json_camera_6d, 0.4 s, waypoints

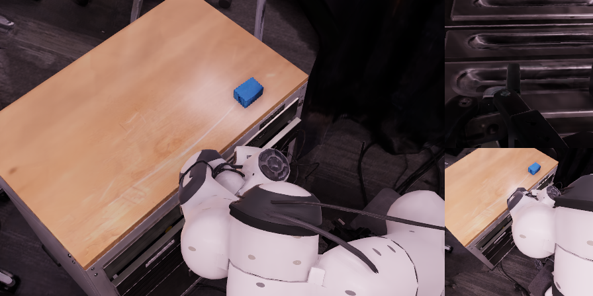R 9 136 1385, -27 29 92, -70 59 -40, 46. Camera 1088, 0 -53 -85
{"arm": {"position": [0.009, 0.136, 1.385], "rotation": [0.660, 0.750, -0.045, -0.700, 0.593, -0.398], "gripper": 0.046}}

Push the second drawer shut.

{"arm": {"position": [-0.013, 0.109, 1.407], "rotation": [0.654, 0.756, -0.010, -0.705, 0.604, -0.372], "gripper": 0.047}}
